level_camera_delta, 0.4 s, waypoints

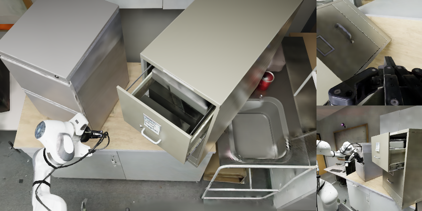R -248 1336 556, 57 78 27, -82 55 16, 0. Camera 1752, 0 88 47, 100 0 0

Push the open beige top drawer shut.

R605455493507497471499
